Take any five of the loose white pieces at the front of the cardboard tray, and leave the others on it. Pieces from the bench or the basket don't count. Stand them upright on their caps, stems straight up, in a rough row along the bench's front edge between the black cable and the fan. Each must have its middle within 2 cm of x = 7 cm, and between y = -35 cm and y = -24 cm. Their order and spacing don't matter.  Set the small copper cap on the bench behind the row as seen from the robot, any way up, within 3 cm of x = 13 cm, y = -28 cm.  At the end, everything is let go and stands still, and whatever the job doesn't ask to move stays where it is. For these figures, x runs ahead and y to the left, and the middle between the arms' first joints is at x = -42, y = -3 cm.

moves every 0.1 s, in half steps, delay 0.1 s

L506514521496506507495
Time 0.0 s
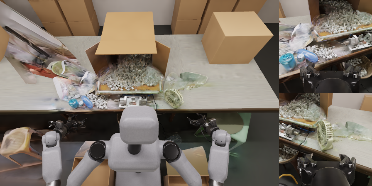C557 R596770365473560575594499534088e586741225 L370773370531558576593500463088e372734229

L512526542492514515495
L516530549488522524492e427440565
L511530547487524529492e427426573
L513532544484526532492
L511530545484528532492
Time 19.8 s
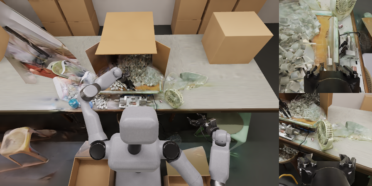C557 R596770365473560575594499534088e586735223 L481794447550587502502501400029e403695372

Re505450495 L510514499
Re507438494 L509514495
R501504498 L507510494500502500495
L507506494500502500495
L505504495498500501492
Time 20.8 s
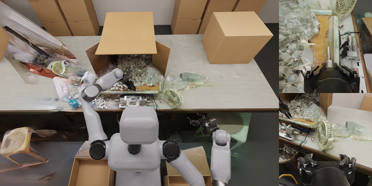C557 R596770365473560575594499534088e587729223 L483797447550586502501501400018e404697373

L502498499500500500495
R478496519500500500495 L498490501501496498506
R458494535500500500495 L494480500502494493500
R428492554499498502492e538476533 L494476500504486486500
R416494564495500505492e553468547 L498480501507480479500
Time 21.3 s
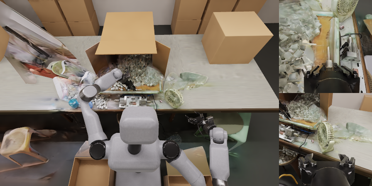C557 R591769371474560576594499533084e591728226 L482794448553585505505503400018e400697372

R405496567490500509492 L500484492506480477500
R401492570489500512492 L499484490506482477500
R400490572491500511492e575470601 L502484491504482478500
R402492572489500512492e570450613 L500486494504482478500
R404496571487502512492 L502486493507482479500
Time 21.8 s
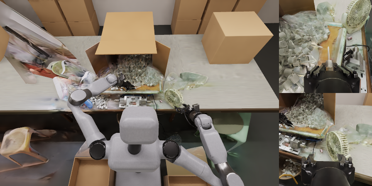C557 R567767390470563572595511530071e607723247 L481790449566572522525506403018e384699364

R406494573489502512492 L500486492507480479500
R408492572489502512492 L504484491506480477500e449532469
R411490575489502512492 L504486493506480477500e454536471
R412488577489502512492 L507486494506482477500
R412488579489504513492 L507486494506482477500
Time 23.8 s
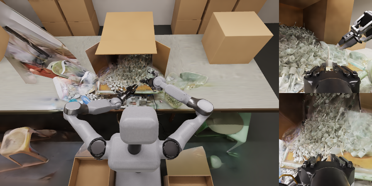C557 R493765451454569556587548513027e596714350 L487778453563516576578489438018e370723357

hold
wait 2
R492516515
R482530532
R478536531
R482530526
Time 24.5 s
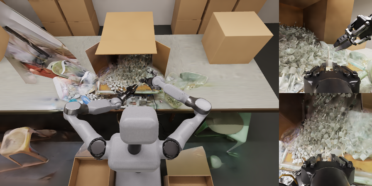C557 R491769455454569556587548514027e594715352 L487778453563516576578489438018e370722357

R486520516 Le506482507
R491516511e487490512 Le508480506
R495508505498500501495e493488506
R499500502500500500495
R498496501500500500492
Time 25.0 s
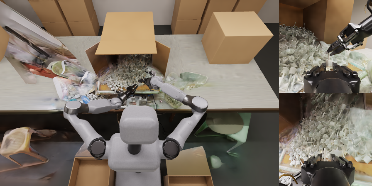C557 R489773458454569555587548513024e590715355 L487778453563516576578489438018e371721358

R496498501500500500492
R496498499500500500492
R498498499500500500492
R498498501500500500494
R498498501500500500495
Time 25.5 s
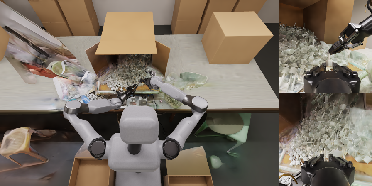C557 R488773458454569555587548513012e590715355 L487778453563516576578489438018e371720358

R500498500500500500495
R502498499500500500495
R502500501500500500495
hold
hold
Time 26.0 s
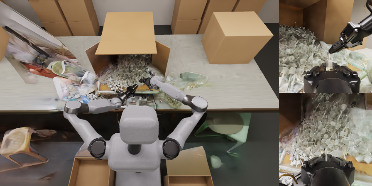C557 R488773458453569555587548513005e590715355 L487778453563515576578489438018e371720358

hold
R502500501500500500506 L498500501500500500514
L498500501500500500511
L498500501500500500508
hold
hold
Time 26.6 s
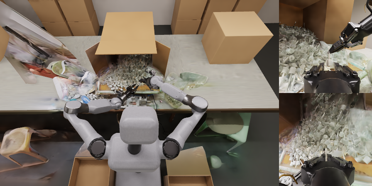C557 R489773458454569555587548513005e590715355 L487778453563516576578489438029e371720357

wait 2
R498496501 L490496486
R501492504 L478494473
R517482508 L479494469
R532474510 L484496473
R563484488509510493500 L479498479491500507500
R581498464515516487500e552486443 L468500484485498513500
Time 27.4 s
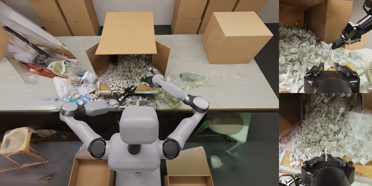C557 R491770459453569555587548514005e591714354 L483777448563516576578489438029e367719353

R579516440519516480500e555490438 L468492490484498515500
R578518438522518475500 L469496492480498518500
R572522432521518477500 L470496496480498518500
R572520432521518477500 L468492499480498518500
R571526430521520477500 L469494501480498518500
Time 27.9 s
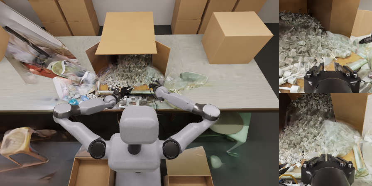C557 R515771449478563575595530504005e604713339 L474779446557538573581491442029e362710347

R569530428521520477500 L470492502482498518500
R568534424521520477500 L466496506482496518500
R566536425521520477500 L465496508482496518500
R565544421519518478500 L467496507480498518500
R567550421517518479500 L467496509481496520500
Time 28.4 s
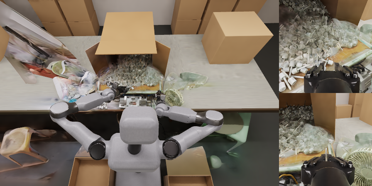C557 R537776431509543590599507487005e610718330 L464780445546563563584493446029e362702346

R565572427507512490500 L468498511483496520500
R558590435499504498500 L470502511482498518500
R549600459e504508493 L471510517480496518500
R529606479e484510532 L476516517481496520500e557442533
R516586498 L491524521484498517500e567440539
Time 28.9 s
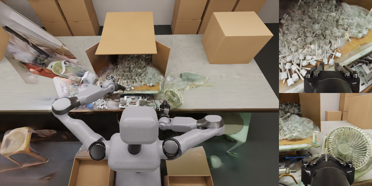C557 R550793417518537591598502480005e612723325 L456782446533579552586497449029e368695349

R514574498 L496528524487498514500
R508542498 L498520513494498508500
R505518496 L499508504e514488506
Re496496507 Le509490502
Re496496509
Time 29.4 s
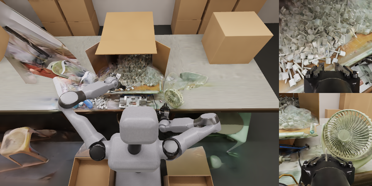C557 R553807417518537591598501480005e609726330 L455786450525586545587500451029e379687356

hold
hold
hold
hold
hold
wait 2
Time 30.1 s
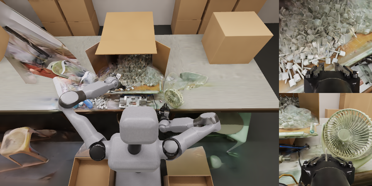C557 R553807416518537591598501480005e609726331 L456786450525586545587500450029e379687356

R500512500 L500514506
R500524500 L498526513
R500528500 L499536517e530490518
R500526500 L504536520e540484522
R500518500e488502518 L502528516
R501514498e490498517 L500520515
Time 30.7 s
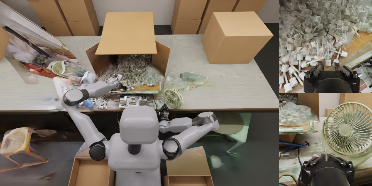C557 R553812417519537591598501480005e607728334 L457793453525586545587500450029e385686360

R500506500 L501516510
R500506500 L500512508e527482507
R500502500500500500514 L499506504500502500495e524478504
R499502498500500500513 L495500504501502502495
R499502498500500500510 L493498506501500502492
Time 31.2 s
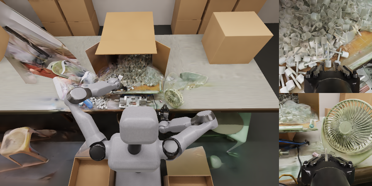C557 R553814417519537591598501480011e606728336 L458796454526586544586500450026e389684362

L497498503500500500492
L499498502500500500492
L497498503500498500492
L496498501500498500492
L498498501500500500495
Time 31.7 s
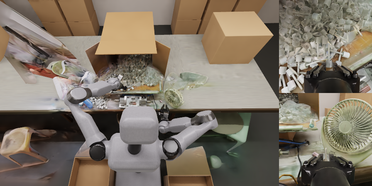C557 R553814417519537591598501480017e606728336 L457796454526586544586500450018e389684362

L500500500500500500495
R498488484 L499490498500500500506
R494476466 L496482495
R478450460 L496468493505500496500
R463426465497498503500 L497464488509502493500e484470473
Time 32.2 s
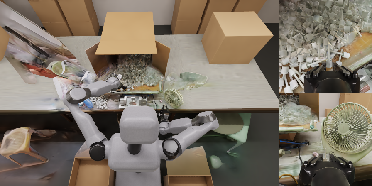C557 R552811412519537591598500479017e608726333 L457793454526586545587500450018e388683360

R444400487489488512500 L507458488513504488500e476474467
R437386504483482520500 L513458486516506483500
R426374525486480523509 L527468486517506480500
R423378535484478523509 L540478488518504482500
R420392554484478523506 L553486489516506483500
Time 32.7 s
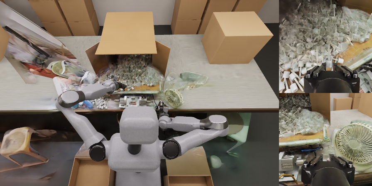C557 R537788411502553585599511491021e613714322 L460783453538574556585497447018e380681353

R418402569484480523500 L553492489516506483500
R416422584484482523500 L552496491515506481500
R417434596484482523500 L554500491515506481500
R420448598481482522500 L552500493518504482500
R423446601481482522500 L554500493516504483500
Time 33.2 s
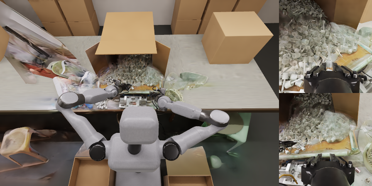C557 R513770428473566571595532506025e609704328 L473779453551556565581492442018e378687355

R426454596483484520500 L554502491516506483500
R429462595485486519500 L555500495516506483500e502546522
R445496576489490513500e454512565 L548504493511504487500e506538521
R466518564494498508500e463524552 L542502494506502492500
R484520530 L526500497
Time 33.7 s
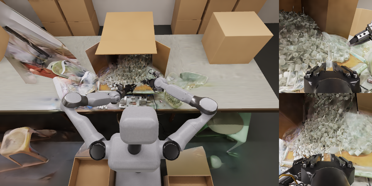C557 R495764449454569556587547513025e597701346 L485779453560539570578490439018e378695359

R495502510 L514500498
R501494502
hold
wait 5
R484508511 L497498497491502507500
R469518523 L494496493483502513500
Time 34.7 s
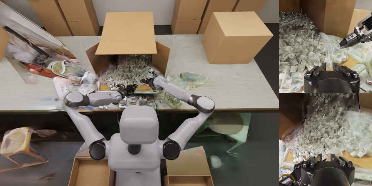C557 R493766452454569555587548513025e594703349 L487780452560540569578489438018e380695360

R467528524 L495484497485502513500
R477530523 L499484498488504510500
R488524518 L500492500493502504500
R493518510 L501494502
R498510507501500498495
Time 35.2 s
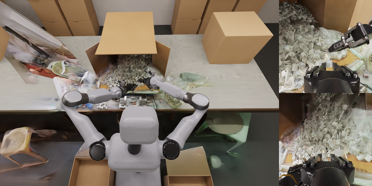C557 R487770457453569555587548513025e589705355 L486778452558552563578489438018e381689359

R498506501501500498495e499512502
R498504499500500500492e501512502
R498504499498500501492
R500504500500500500492
R500502500500500500493
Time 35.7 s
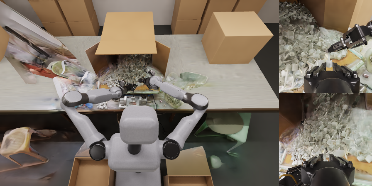C557 R487771457454569556587548513016e589706355 L486778451558552563578489438018e381689359

R499502498500500500494
R499502498500500500495
R499502498500500500495
R502502499500500500495
hold
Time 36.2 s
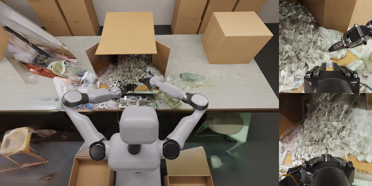C557 R487771457453569556587548513005e589706355 L486778451558552562577489438018e381689359

hold
hold
R502502499499500498506 L498500501500500500514
L498500501500500500511
L498500501500500500507
hold
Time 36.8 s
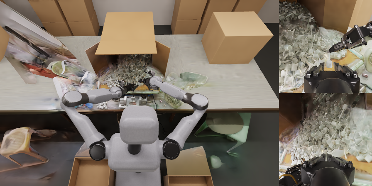C557 R487772457454569556587548513005e589706355 L486778451558552562577489438028e381689358

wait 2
R499494504 L491490490
R502490506 L479480479
R521482509 L480482474496490499500
R536474508 L485486477493480498500
R566484490509508495500 L495490476489474497500
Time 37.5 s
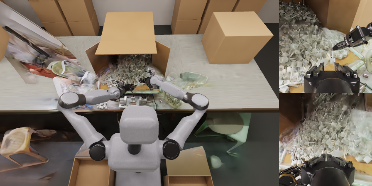C557 R490770458454570555587547513005e590706354 L481775449554553565581487443029e378687355

R584500466515514487500 L496492480488468493500
R587520440517516480500 L501498483488466493500
R583520435521518477500 L503508482486466496500
R582524429523518477500 L508512485486466496500
R580524429523520477500 L509516489486466494500e529518529
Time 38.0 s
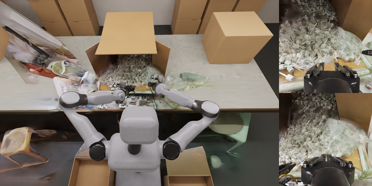C557 R513771449475564572595531505005e602706341 L478775446533559573594478475029e381686357

R579528425521520477500 L508516491486466494500e528528532
R575528422521518477500 L505516496486466494500
R574534418521520477500 L508514500486466494500
R572534417521520477500 L504514501486464494500
R571542413517518480500e515536473 L505512503488464493500e531552535
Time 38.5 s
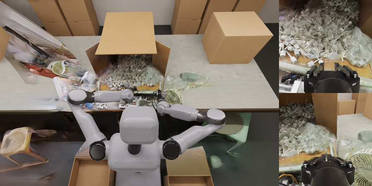C557 R535775434502550587599512491005e609710330 L477779445514567573596472507029e389690364

R573544415515518481500e515540473 L504514505488464493500e527566536
R569566422507510490500 L507518504485464492500
R562584432 L508514506486464494500
R552600456 L505510509486462494500e543546527
R531606479 L501512510486462494500e539558526
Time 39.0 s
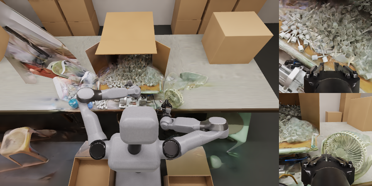C557 R554790415518537591598501480005e614719320 L476783446492576564584471545029e399700372

R517592493 L503520510485464492500
R513576496 L503520512488466493500
R506540498e487508529 L500512508493480496500e526528511
R503514497e492500517 L503504503498494499500e508522506
L504502499
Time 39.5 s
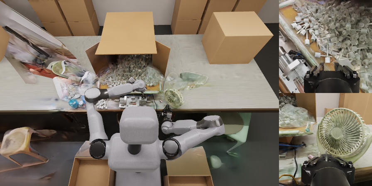C557 R558808412518538591598501480005e612723325 L476786448480583553569473568029e408708377

hold
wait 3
R500512500 L500514506500496500500
R500524500 L496526516500490500500
R500526500 L493534519500492500500
R502522499 L491534521e501544504
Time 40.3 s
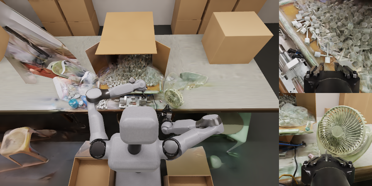C557 R557809413518538591598501480005e611724327 L476788450479583551566473570029e409711377

R500516500 L490528517e496544501
R500514500 L495526510
R500508500 L495514510
R502506499 L494510508
R500504500500500500514e495498512 L497506505500500500495
